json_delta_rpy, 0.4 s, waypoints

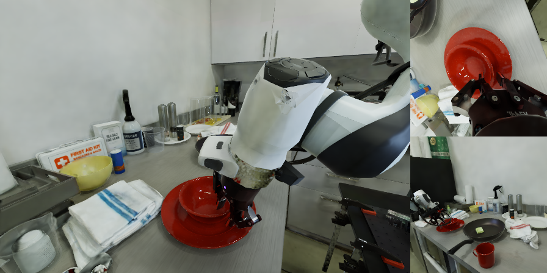R 530 296 49, 31 -19 -93, -81 47 -36, 37. Camera 419 585 356, 46 -82 -34, -87 -48 -1

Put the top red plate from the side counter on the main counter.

{"arm": {"position": {"x": -2.7, "y": 1.8, "z": 123.6}, "rotation": {"roll": 0.0, "pitch": -1.1, "yaw": 0.5}, "grip": 0.42}}
